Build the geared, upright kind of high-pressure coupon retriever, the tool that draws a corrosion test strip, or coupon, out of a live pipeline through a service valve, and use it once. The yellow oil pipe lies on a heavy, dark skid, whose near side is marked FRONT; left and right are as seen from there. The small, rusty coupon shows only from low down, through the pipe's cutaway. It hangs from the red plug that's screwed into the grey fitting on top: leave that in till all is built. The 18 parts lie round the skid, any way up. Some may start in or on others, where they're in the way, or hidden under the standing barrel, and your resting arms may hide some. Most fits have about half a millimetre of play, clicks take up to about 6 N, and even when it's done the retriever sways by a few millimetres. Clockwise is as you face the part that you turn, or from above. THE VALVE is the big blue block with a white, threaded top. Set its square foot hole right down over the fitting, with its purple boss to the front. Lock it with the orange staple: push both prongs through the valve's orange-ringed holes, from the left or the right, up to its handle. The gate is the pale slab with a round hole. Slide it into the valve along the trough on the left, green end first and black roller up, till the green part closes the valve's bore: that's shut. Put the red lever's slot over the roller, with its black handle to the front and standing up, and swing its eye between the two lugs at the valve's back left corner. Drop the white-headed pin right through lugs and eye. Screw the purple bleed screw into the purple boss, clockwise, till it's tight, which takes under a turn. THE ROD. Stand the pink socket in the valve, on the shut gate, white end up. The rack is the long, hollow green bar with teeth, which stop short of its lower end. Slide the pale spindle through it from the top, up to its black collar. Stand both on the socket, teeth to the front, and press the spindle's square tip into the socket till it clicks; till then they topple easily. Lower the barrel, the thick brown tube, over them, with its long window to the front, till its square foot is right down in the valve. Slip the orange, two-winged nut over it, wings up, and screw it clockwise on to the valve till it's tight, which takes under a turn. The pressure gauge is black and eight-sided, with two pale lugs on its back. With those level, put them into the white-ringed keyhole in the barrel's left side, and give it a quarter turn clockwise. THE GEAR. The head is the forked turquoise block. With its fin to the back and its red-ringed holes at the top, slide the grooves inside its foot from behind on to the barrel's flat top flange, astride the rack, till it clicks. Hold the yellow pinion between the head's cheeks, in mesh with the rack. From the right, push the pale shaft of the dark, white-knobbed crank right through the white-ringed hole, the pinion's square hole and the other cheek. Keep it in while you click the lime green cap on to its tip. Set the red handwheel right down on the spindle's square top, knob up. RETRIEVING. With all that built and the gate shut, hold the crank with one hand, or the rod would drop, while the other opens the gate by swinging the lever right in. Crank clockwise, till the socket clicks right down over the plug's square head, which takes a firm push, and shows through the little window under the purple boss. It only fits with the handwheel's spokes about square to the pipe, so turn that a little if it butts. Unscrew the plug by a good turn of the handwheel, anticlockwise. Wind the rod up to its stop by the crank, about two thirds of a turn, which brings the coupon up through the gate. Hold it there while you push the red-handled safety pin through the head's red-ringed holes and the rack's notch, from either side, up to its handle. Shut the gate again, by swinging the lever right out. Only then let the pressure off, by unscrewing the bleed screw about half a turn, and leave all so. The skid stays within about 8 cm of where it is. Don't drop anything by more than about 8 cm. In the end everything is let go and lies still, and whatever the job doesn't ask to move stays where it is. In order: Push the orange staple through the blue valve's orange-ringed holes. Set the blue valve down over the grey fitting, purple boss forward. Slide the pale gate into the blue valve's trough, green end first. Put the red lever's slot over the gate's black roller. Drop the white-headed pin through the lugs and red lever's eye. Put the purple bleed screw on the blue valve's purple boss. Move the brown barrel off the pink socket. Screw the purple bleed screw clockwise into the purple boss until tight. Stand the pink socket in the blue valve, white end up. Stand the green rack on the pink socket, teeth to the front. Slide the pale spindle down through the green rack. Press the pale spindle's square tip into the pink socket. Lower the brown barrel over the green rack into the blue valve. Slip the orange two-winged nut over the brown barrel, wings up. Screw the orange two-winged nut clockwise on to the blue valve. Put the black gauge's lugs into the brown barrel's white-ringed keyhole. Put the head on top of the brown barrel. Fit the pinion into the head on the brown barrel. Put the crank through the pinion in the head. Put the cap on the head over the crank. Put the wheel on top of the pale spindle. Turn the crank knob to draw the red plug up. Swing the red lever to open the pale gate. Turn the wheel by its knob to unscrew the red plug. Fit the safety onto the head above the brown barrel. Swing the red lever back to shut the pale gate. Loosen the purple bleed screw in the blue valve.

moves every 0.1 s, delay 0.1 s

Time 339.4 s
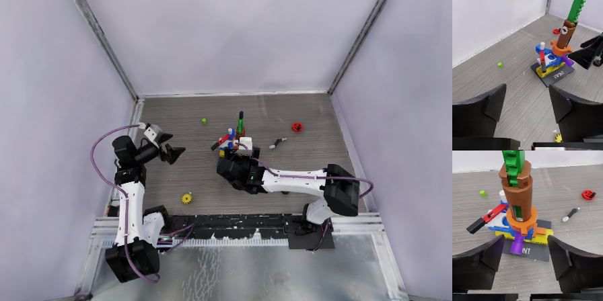C560 R508697361504523597600499496079 L448674363573515566567500426078

R511496492503460499505 L532492498498486498483
R512494495504459500500 L528502501497485498490
R509491496505461501500 L526509504496485498483
R505492493506461501500 L525510504498484498489
R503496491505463500500 L528513504500484498482
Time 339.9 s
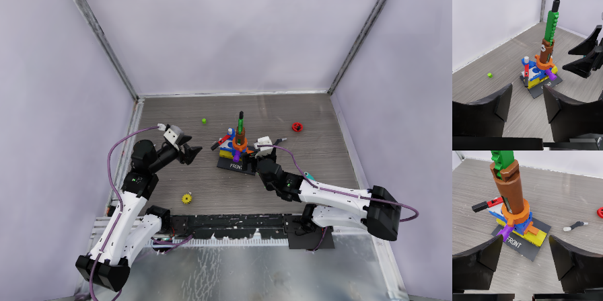C560 R518695359468522592595501533084 L467668357572513568569501427054

R503500489505464498500 L530515504501484497489
R501501488504466498500 L536519505501484497482
R501504486504466497500 L541521507501484496489
R501506485503467497500 L549525507501484495482
R501507484503467497500 L553526506502485494489
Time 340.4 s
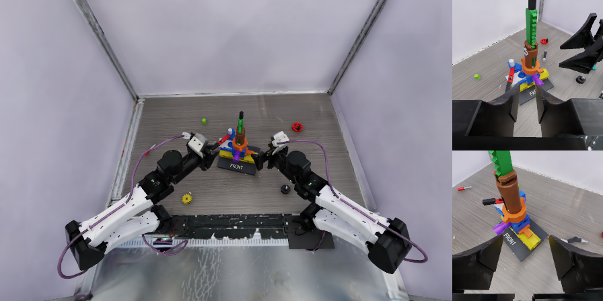C560 R526691360443516581582501557084 L485674352568514572572500431029

R502506484503468498500 L553527507502485494483
R502506484503469498500 L552526508503485493489
R502505484503470499500 L550526512503486493482
R501503484503471499500 L550520515503488491489
R503501488503474500500 L546510525504489490495
